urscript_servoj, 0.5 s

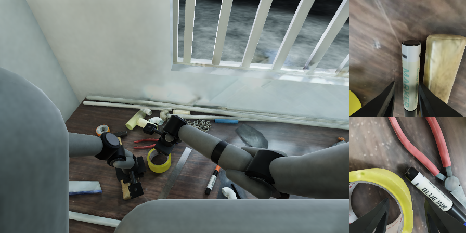R joints -17 -7 -48 -70 -17 60 -31, 492 116 37, 16 30 -94, 90 -44 1, 42. L joints -48 49 -88 -85 -51 -18 -39, 364 223 22, -2 1 -100, -37 93 1, 28. Torso joints 680. Base. Camera 63 60 686, 70 0 -72, 0 -100 0
servoj([-0.2970, -0.1155, -0.8384, -1.2294, -0.2974, 1.0416, -0.5416]) # right
rq_move(135) # right
servoj([-0.8325, 0.8505, -1.5360, -1.4755, -0.8929, -0.3081, -0.6868]) # left
rq_move(175) # left
set_torso([0.680])
set_base([0.000, 0.000, 0.0000])

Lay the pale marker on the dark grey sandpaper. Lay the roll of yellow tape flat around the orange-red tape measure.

rq_move(141) # right
servoj([-0.8200, 0.8409, -1.5318, -1.4603, -0.9005, -0.3081, -0.6816]) # left
rq_move(179) # left
set_base([0.000, 0.000, -0.0002])
